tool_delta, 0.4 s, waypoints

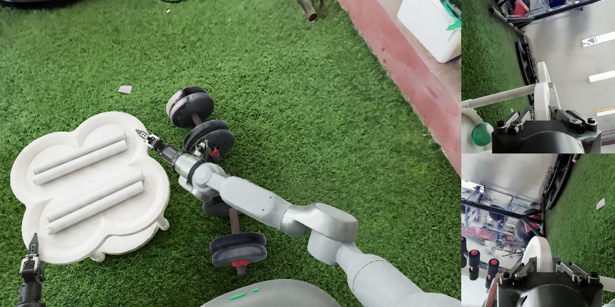R -286 929 536, -77 16 62, 28 95 11, 21. L -530 932 203, -21 13 97, 20 -97 17, 21. Camera 1245, 0 90 45, 100 0 0

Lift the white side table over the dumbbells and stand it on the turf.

R497503499499499500537 L500496499500500499537
